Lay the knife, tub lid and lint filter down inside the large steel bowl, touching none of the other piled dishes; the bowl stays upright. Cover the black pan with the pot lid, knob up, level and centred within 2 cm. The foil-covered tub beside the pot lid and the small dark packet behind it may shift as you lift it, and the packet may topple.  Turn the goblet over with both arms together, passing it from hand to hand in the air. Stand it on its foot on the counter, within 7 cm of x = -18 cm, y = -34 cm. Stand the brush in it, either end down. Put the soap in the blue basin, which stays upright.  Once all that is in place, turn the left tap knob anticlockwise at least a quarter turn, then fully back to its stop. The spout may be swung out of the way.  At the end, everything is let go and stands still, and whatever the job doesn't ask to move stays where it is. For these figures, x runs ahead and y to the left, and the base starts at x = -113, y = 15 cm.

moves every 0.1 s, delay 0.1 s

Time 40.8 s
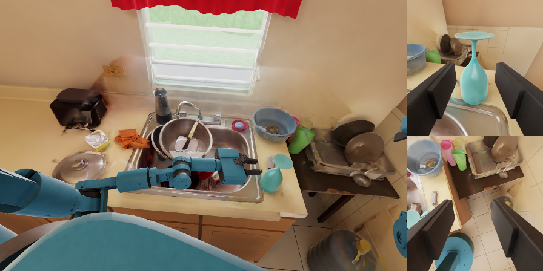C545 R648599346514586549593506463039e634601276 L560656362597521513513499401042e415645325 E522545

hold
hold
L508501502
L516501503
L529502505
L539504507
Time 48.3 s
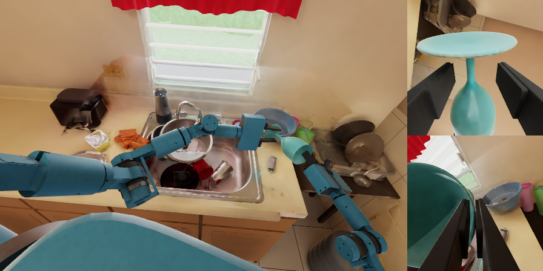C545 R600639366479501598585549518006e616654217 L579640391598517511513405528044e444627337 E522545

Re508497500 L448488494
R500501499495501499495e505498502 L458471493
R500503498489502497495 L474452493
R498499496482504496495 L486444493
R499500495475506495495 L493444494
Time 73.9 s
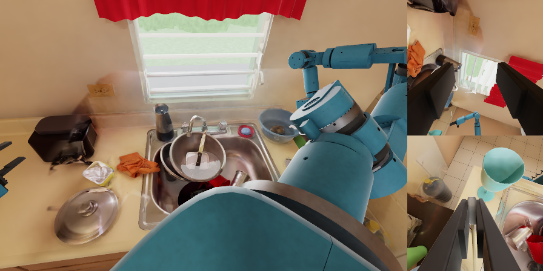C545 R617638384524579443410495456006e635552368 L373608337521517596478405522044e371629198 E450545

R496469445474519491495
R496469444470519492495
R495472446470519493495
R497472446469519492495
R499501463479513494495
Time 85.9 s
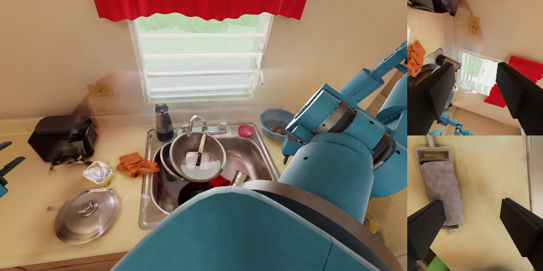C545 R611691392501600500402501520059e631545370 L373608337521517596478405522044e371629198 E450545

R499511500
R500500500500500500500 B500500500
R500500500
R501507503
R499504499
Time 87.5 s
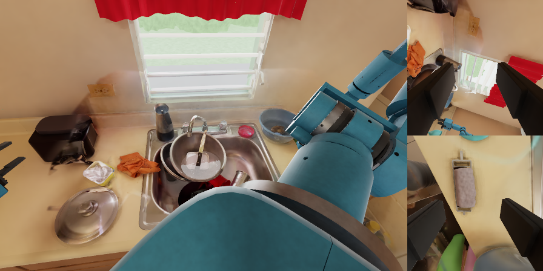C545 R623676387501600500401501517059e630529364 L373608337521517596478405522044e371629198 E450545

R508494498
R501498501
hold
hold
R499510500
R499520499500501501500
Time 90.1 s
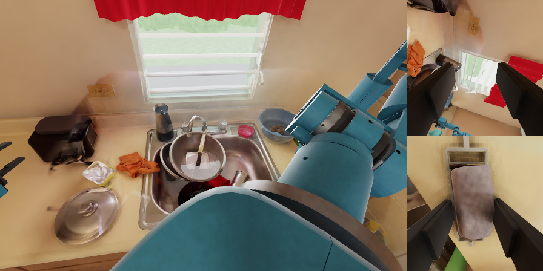C545 R626694386500600500402500520040e631544370 L373608337521517596478405522044e371629198 E450545

hold
hold
hold
hold
hold
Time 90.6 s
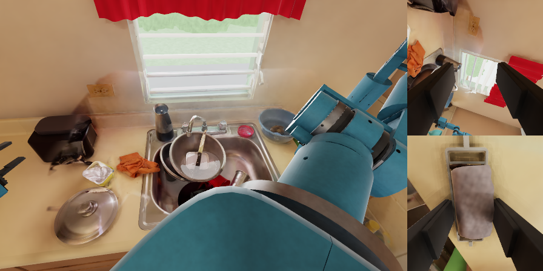C545 R625694386499600500402499520040e631544370 L373608337521517596478405522044e371629198 E450545

R500492500500500500506
R500484500
R494472506
R488463512
R473461517
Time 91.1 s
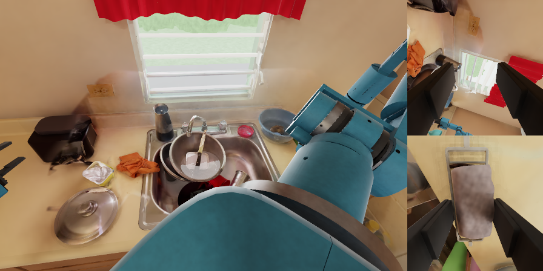C545 R624685388500600499402500519040e630538368 L373608337521517596478405522044e371629198 E450545

R460461518501499500500
R448476513
R440491509501498500500
R436499506500497501500
R435501506500497501500
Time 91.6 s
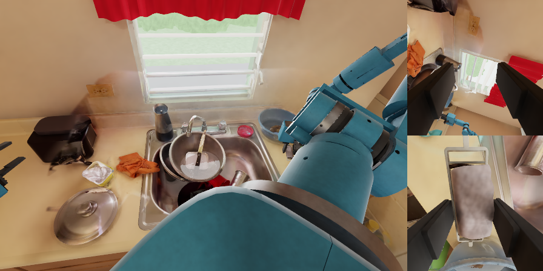C545 R599672395501600500402501518040e630535367 L373608337521517596478405522044e371629198 E450545

R434502505500497501500
R433502505500497502500
R433502504499497502500
R431502505499497502500
R430502505500497502500
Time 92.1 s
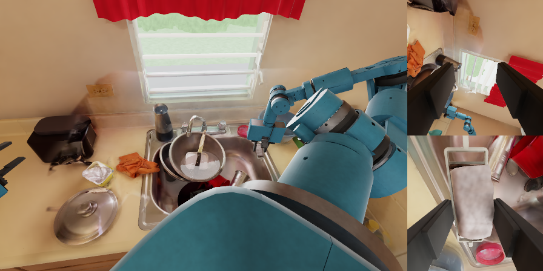C545 R565673398502600499401502513040e628566375 L373608337521517596478405522044e371629198 E450545

R431502504500498502500
R436506504500498502500
R440511504
R447518503e452542510
R453524501500498501500e456537505
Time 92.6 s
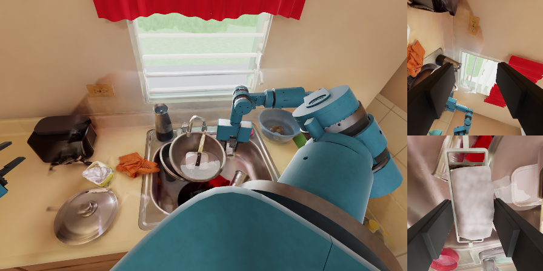C545 R532677401500600500401500510040e606597385 L373608337521517596478405522044e371629198 E450545

R458529498
R463530498
R473527498
R483524498
R490520499
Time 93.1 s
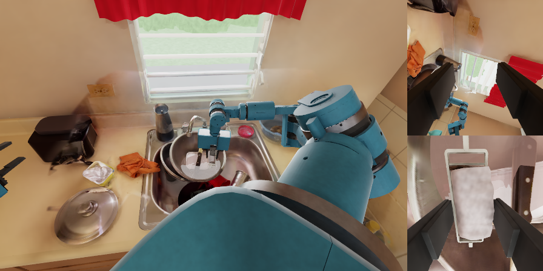C545 R514692401499600500400499509040e588611387 L373608337521517596478405522044e371629198 E450545

R494516498
R498508499500500499514
R500502499500500500510
hold
hold
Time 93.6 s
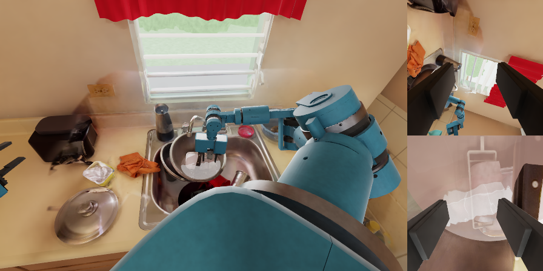C545 R512698401500600500400500509051e585614386 L373608337521517596478405522044e371629198 E450545

hold
hold
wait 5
R502489501
R505477501
R519464505
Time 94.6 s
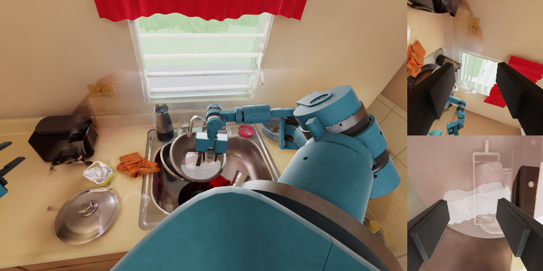C545 R513695401499600500400499509050e587612386 L373608337521517596478405522044e371629198 E450545

R533455509
R538451517500496499500
R537450522500492500500
R517457534501482501500
R500465544501471500500
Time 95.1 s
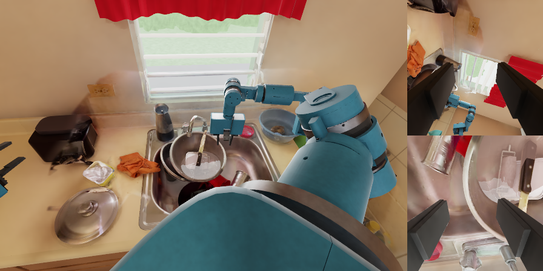C545 R529670409500600499400500496050e599598389 L374608337521517596478405522044e371629198 E450545

R488472545500469500500
R482477544500468500500
R476478543501468500500
R472478543501468501500
R459481540500471501500e440499512
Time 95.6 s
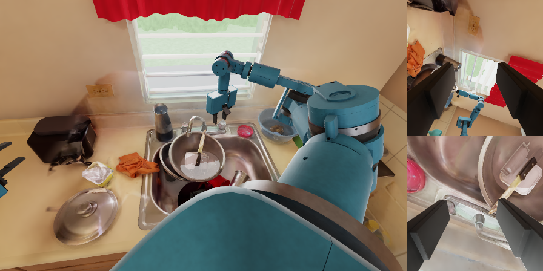C545 R521656433501600500422501437050e583593396 L373608337521517596478405522044e371629198 E450545

R448483537500475500500e426498510
R437491524500482501500
R434496518500489501500
R442515508500496500500
R447532498
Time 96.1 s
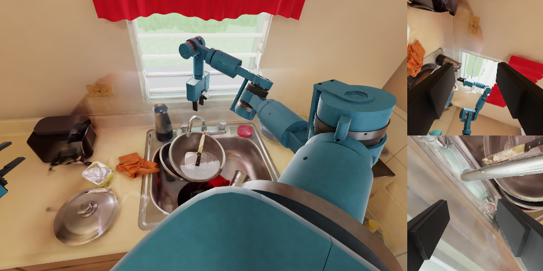C545 R493653449500600501449501414050e548591399 L373608337521517596478405522044e371629198 E450545

R466530496499502499500e457509485
R480523494499503500500
R491512497
R498503499
hold
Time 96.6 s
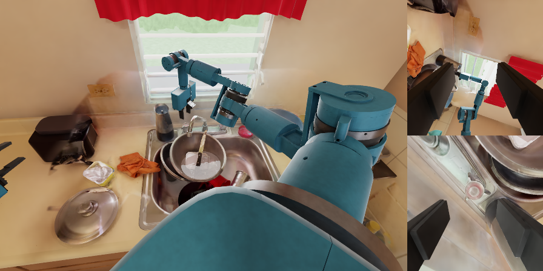C545 R480664448500600500446500416050e531594393 L373608337521517596478405522044e371629198 E450545

hold
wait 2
R501511498
R501523496
R501532496
R500537497
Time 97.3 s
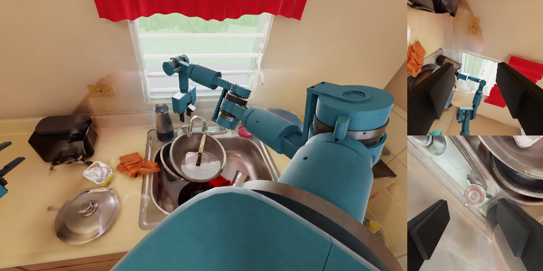C545 R480670448500600500446500416050e531597393 L373608337521517596478405522044e371629198 E450545

R500528498
R501518499
R500508499
hold
R500500500500500500494
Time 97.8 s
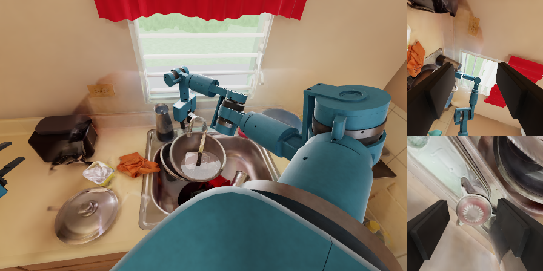C545 R480681447500600500446501416050e528601390 L373608337521517596478405522044e371629198 E450545

R500500500500500500494
R501500500500500500489
R500500500500500500489
R500500500500500500489
R500500500500500500489
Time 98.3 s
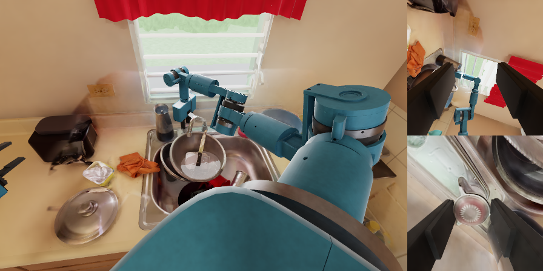C545 R480681447500600500447500416036e528601390 L373608337521517596478405522044e371629198 E450545

R500500500500500500489
R500500500500500500494
R500500500500500500494
R500500500500500500494
R500500500500500500504
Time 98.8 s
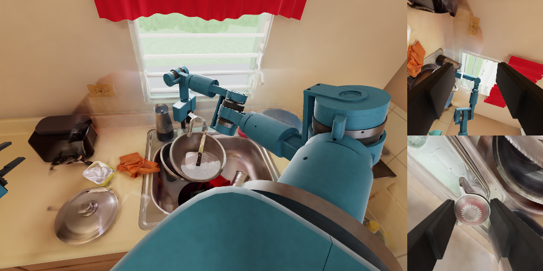C545 R480681447500600500447500416035e528601390 L373608337521517596478405522044e371629198 E450545

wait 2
R500500500500493500500
R500500500500486500500
R501500500500478500500
R500500500500470500500
R500501500500465500500
R500500500500462500500
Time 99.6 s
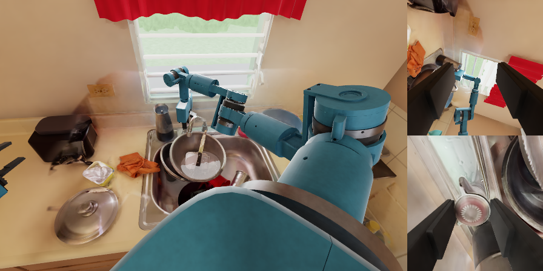C545 R480681447500600500487500401035e529600390 L373608337521517596478405522044e371629198 E450545

R500500501500461500500
R500500501500460500500
R500500500500461500500
R500500500500462500500
R500500500500465500500
